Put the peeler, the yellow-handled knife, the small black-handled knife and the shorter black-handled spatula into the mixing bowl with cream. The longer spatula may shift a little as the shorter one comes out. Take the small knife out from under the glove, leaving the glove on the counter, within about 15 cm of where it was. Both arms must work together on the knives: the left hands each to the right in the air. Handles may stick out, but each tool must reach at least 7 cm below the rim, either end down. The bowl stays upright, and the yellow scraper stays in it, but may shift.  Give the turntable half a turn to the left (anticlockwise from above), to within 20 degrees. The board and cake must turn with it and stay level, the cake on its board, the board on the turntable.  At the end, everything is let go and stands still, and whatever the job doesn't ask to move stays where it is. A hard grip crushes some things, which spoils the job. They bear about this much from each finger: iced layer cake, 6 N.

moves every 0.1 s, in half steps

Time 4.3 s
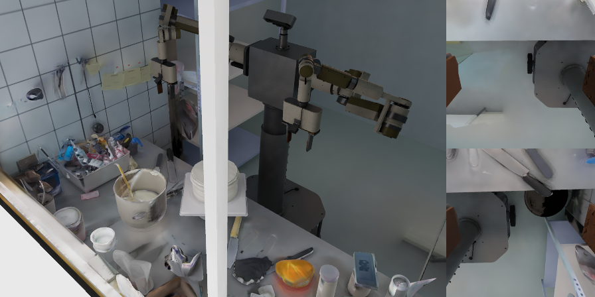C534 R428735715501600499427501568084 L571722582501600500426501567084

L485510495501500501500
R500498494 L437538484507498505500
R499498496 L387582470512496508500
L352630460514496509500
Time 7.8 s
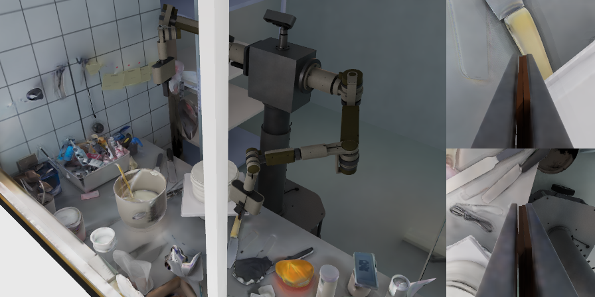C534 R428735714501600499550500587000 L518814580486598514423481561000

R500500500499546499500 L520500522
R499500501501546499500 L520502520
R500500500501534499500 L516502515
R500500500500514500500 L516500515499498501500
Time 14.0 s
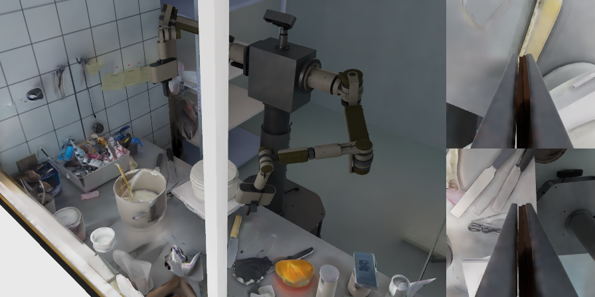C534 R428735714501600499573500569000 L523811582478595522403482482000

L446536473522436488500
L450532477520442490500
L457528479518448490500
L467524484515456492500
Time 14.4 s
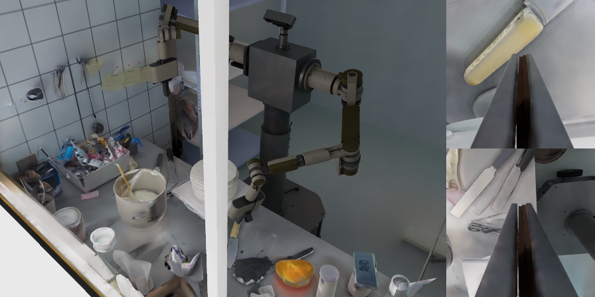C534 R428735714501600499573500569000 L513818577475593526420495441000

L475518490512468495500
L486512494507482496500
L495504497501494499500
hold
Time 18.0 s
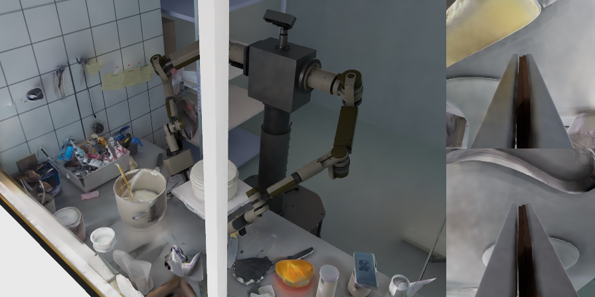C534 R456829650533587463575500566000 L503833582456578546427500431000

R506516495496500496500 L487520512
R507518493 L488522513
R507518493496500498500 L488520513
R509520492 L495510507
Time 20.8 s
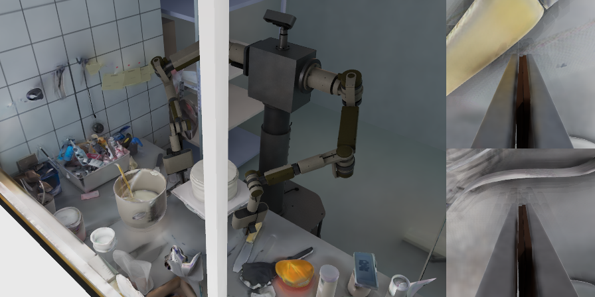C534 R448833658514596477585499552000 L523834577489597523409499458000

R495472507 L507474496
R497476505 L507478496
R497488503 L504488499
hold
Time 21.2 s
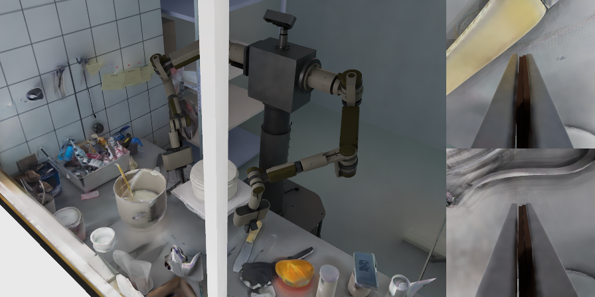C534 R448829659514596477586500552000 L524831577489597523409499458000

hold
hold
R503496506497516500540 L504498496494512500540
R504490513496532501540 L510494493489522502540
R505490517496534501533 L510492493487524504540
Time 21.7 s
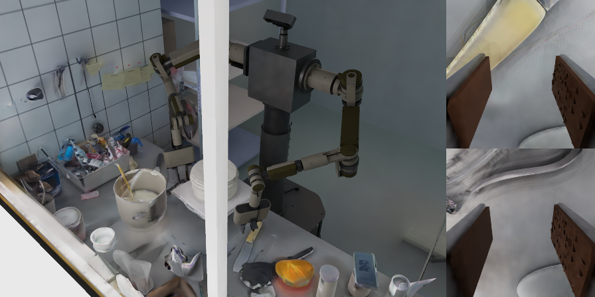C534 R448827661510596473593500537044 L526830576490598519405497468047

R505492517496534501512 L510492493487524504536
R505492520497534500500 L510492493487524504522
R505490517497534500500 L513494494489524502500
R505490517496536501500 L513494494489524502500
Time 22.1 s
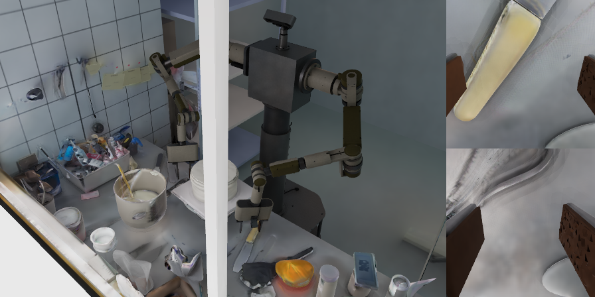C534 R449825664502595469600501510051 L528828575491599511401492487076

R506490516496534501500 L510492493487522504500
R508490517494534500500 L510492493487522504500
R506490516494532500500 L512494495489522502500
R502496511499518501500 L507498496493514501500
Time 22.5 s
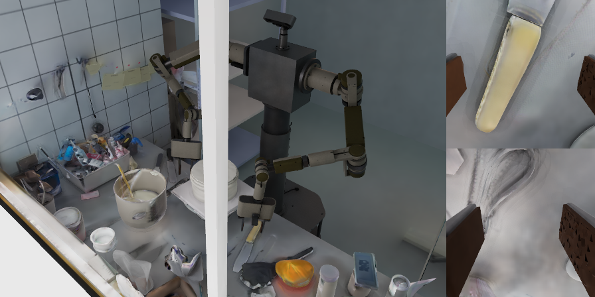C534 R450823668493594466599502485051 L530826573490599504401490504076

R504496510499518501500 L507496496493512501500
R504494510497526500500 L507494496491516502500
R505494509497520500500 L507496496493516504500
R505494509497518500500 L507496496493514501500
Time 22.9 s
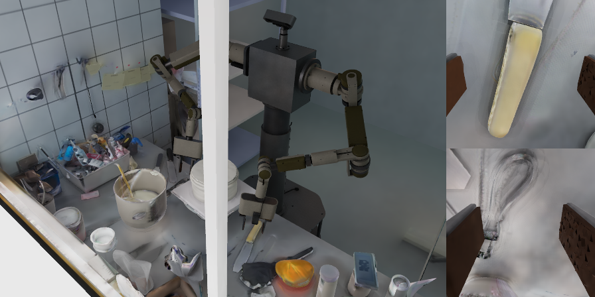C534 R450822670487593467595502469051 L531825572488599499402488516076

R505494509497520500500 L507496496493512501500
R504496507497518500500 L504498496494512503500
R505496506499514499500 L506498497496510501500
R504496507500512500500 L506498497494510500500
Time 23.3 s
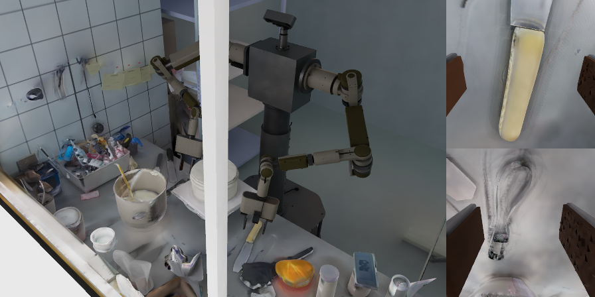C534 R450821672482593467590502456051 L532824572487599496404489525076

R503496506499514501500 L506498497494510500500
R504496504497512500500 L504498499496508501500
R504498504499510499500 L503498497496508501500
R503498506500510500500 L503498497496506501500
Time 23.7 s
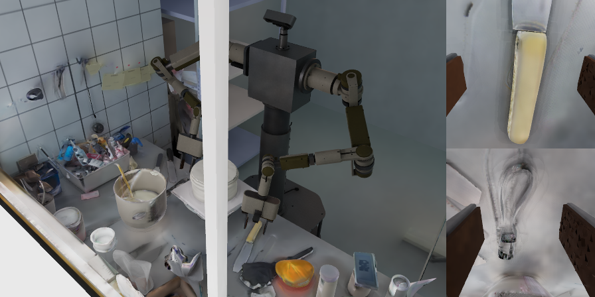C534 R451820674479593468585501448051 L533824571486599493406489531076

R503498503499508501500 L504498499497506503500
R504498502497506500500
R503498503500506500500 L503498497497504500500
R501498504500508500500 L503498497497506500500
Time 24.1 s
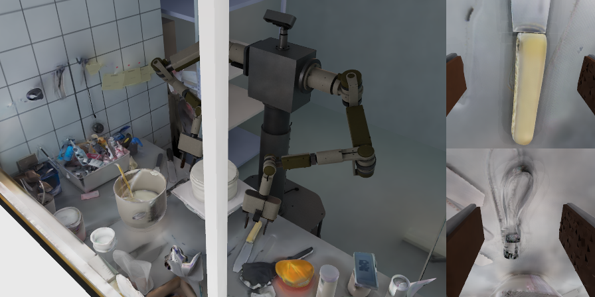C534 R451819674477592469582501443051 L533823571485598491407489535076

R503498503499508499500 L503498497497506500500
R503498503500508500500 L503498497497506500500
R501498504499508501500 L503500500497506500500
R503498503497506500500 L503500500497504500500
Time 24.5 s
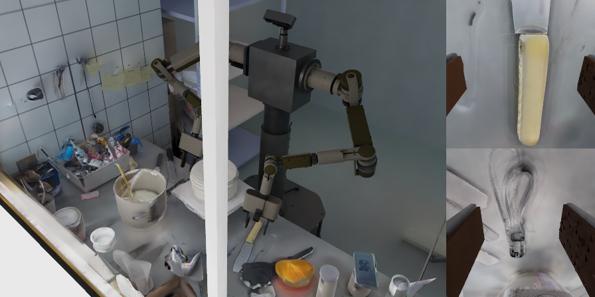C534 R451819675475592469579501438051 L534823570485598490409490539076

R503498503500508500500 L501498499499506501500
R503498503500508500500 L503498497497506503500
R503498503499506499500 L504498499496504501500
hold
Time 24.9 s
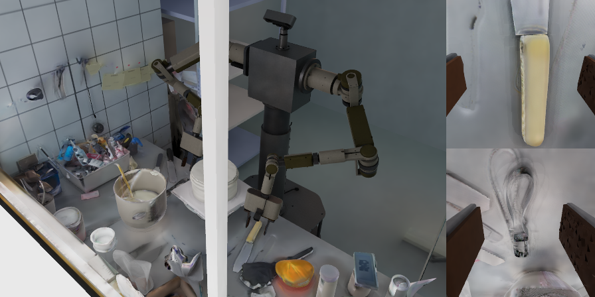C534 R452818676474592470575500434051 L534823570483598488410490543076

hold
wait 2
R496508496
R492520491
R491524490
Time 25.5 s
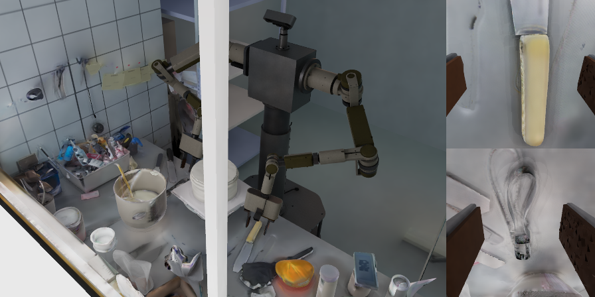C534 R450821675474592470575500434051 L534823570483598488410490543076

R492518491
R492518491
R492520491
R492520491
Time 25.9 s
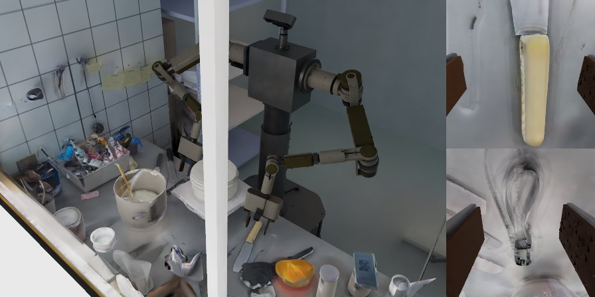C534 R448825673474592470575500434051 L534823570483598488410490543076

R492518491
R495518494
R496518496
R496516496
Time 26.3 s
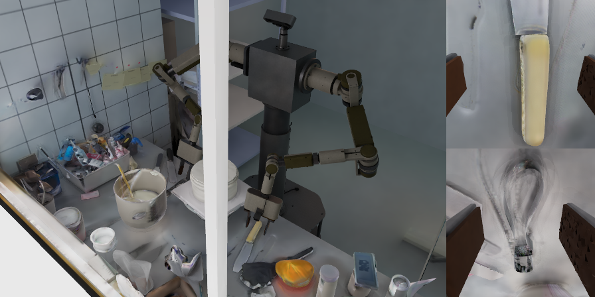C534 R447829671474592470575500434051 L534823570483598488410490543076

R496514496
R497512497500498500500
R497512497
R497508497
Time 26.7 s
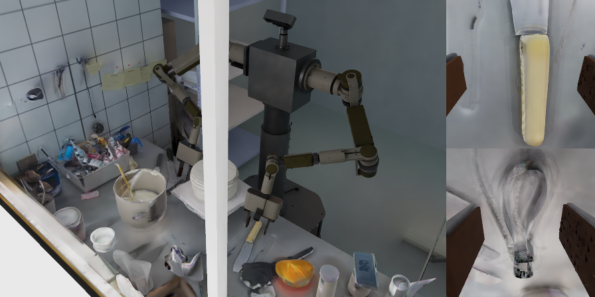C534 R446831671474592470576500434051 L534823570483598488410490543076

R499508499
R500510500
R500508500
R500508500
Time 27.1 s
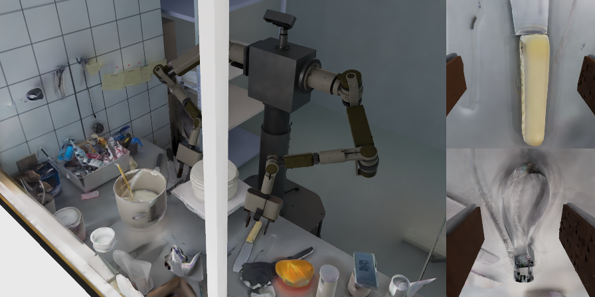C534 R446833671474592470576500434051 L534823570483598488410490543076

R500508500
R500506500
R501506499
R500504500
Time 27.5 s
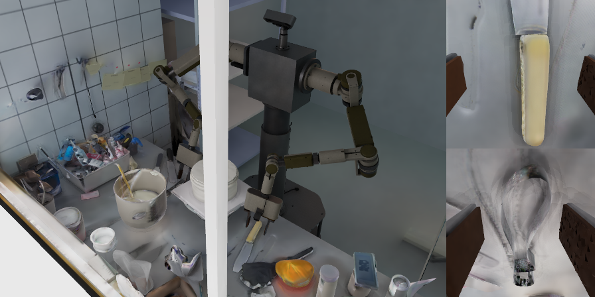C534 R446834670474592470576500434051 L534823570483598488410490543076

R500504500
R500506500
R500506500
R500504500
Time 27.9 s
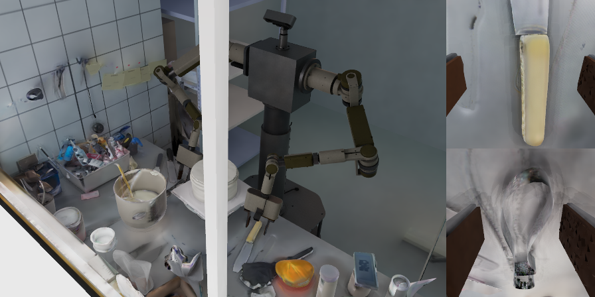C534 R446835670474592470576500434051 L534823570483598488410490543076

R500504500
R500504500
R500504500
R501504499
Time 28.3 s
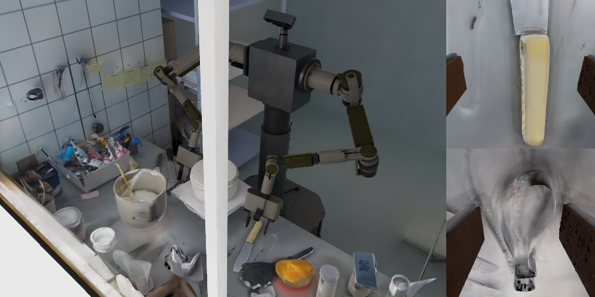C534 R446836670474592470576500434051 L534823570483598488410490543076

R500506500
hold
hold
hold
hold
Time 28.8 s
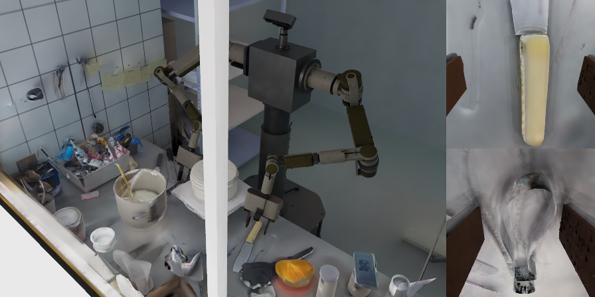C534 R446837670474592470576500435051 L534823570483598488410490543076

R501500499500500500460
R500500500500500500460
R500500500500500500469
R500500500500500500469
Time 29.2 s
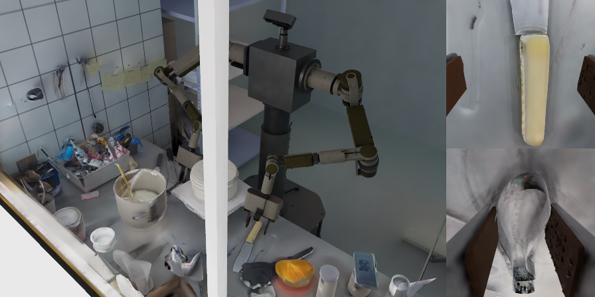C534 R446837670474592470576500435031 L534823570483598488410490543076

R500500500500500500469
R500500500
hold
R500490508
R499480514
R498478515
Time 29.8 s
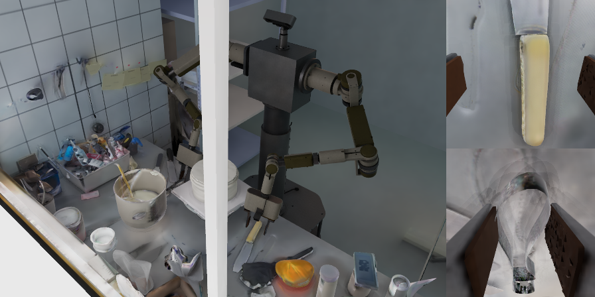C534 R446834672474592470576500435031 L534823570483598488410490543076

R498482513
R496482514
R499480517
R498480518
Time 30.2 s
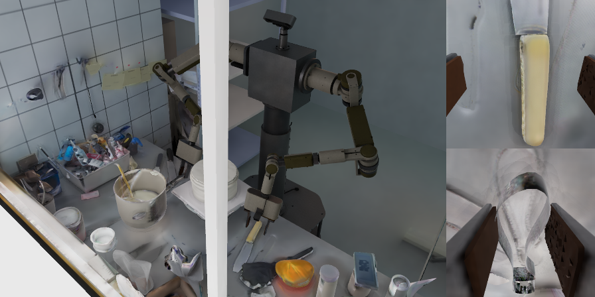C534 R446830675474592470576500435031 L534823570483598488410490543076

R496484514
R498484515
R498482518
R497482521
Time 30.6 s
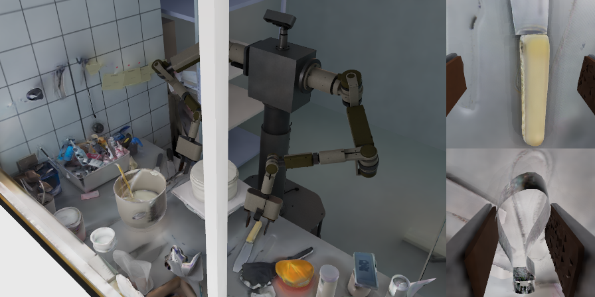C534 R445826679474592470576500435031 L534823570483598488410490543076

R496486517
R498494507
hold
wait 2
R496496496500502500490
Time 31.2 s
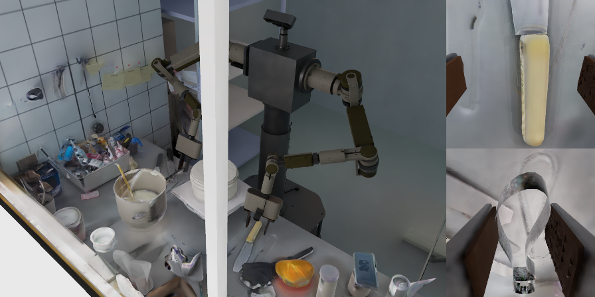C534 R445825680474592470576500435031 L534823570483598488410490543076

R484486479500512497490
R470472460497522494490
R461454441496530493490
R456434427496538490490
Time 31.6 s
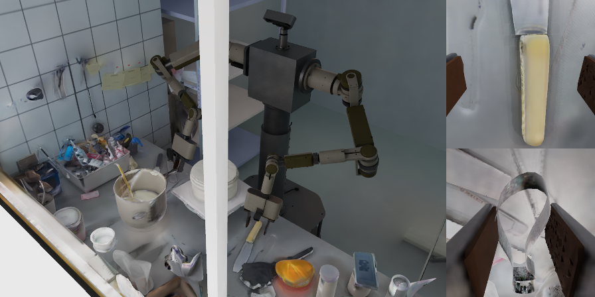C534 R438818672473593474561496421031 L534823570483598488410490543076

R458412414495544488490
R461392409494548487490
R474374408491546487490
R487362413491546487490
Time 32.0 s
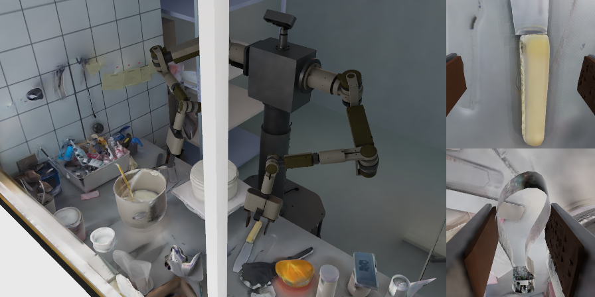C534 R432796654475595480527487405031 L534823570483598488410490543076

R502356421491544484490
R514356429491540484490
R520366442491534487490
R525386456493526490490
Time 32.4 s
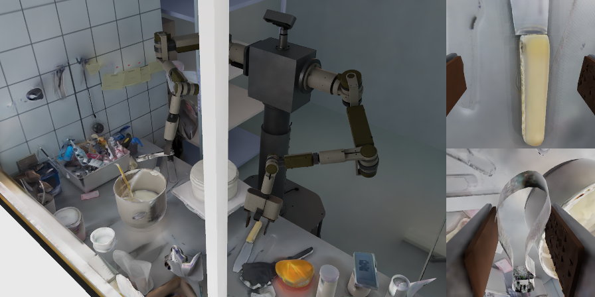C534 R435768641481596481496480402031 L534823570483598488410490543076

R522414470496520493490
R515446481496510496490
R506480492
R500496497
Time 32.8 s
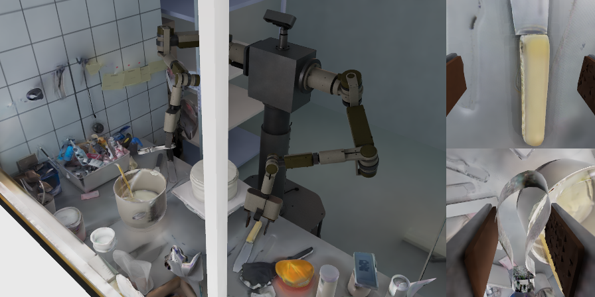C534 R437758638482597481488479403031 L534823570483598488410490543076

hold
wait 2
R498506483497504497490
R494526436486512491490
R485548390474520483490
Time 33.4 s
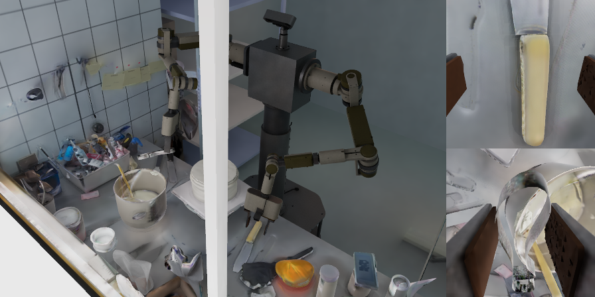C534 R436762628487596474481472406031 L534823570483598488410490543076

R473560371470526478490
R466564375470526481490
R470558401475522487490
R479538444488514492490
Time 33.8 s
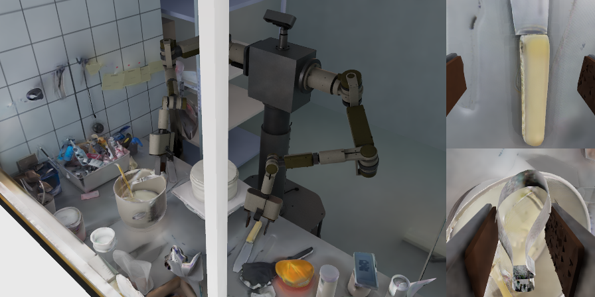C534 R430774604492590457461457419031 L534823570483598488410490543076

R493516480497506497490
R499504496
hold
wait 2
R496510501496498496490
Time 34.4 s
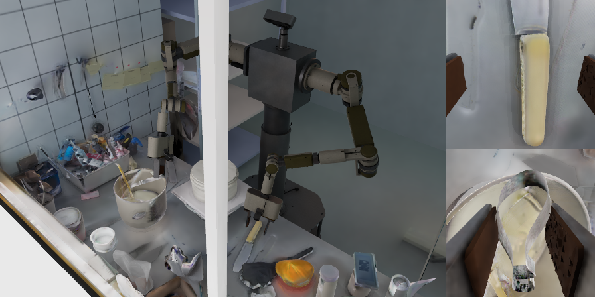C534 R429775602492589455459456420031 L534823570483598488410490543076

R491522502493498490490
R487528506493500490490
R490518504496500493490
R490518504496500493490
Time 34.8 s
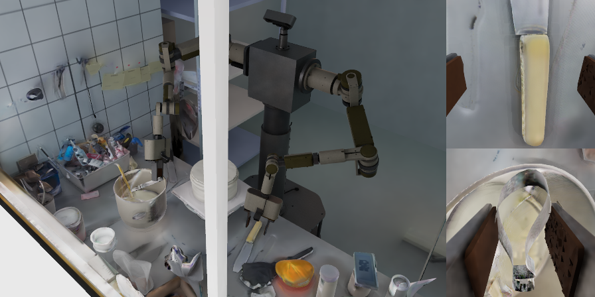C534 R427779603498587451457455422031 L534823570483598488410490543076

R491522502493498490490
R488524505493498490490
R490520504495500491490
R490518504496500493490
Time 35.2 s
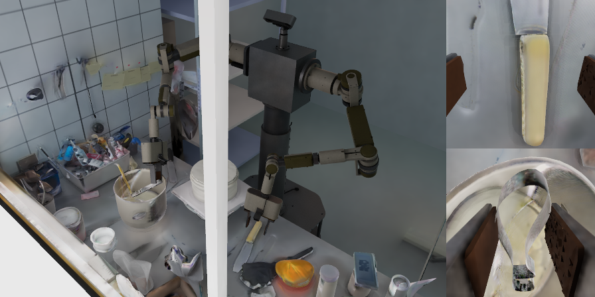C534 R426784603505585447455455423031 L534823570483598488410490543076

R491516502496500493490
R493516504497500494490
R493514504497500494490
R494512503496500496490
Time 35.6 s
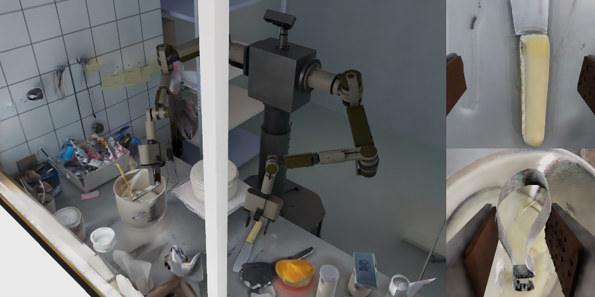C534 R424787603509583445453455424031 L534823570483598488410490543076

R496512501496500496490
R496510501
R496508501499500496490
R496508501
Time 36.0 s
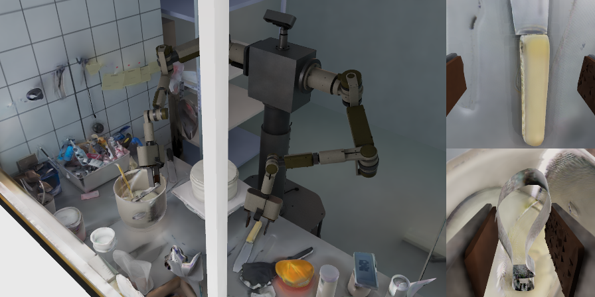C534 R424789604511582444452455425031 L534823570483598488410490543076

R496508501497500497490
R496506501
R496506501499500499490
R499506501500498497490
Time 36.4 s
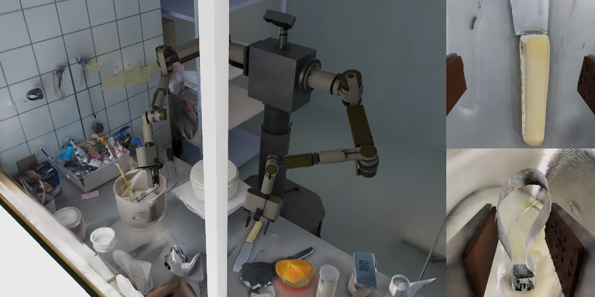C534 R423790604513581443451455425031 L534823570483598488410490543076

R499506501500498497490
R496504501
R499504501499500499490
R497504500
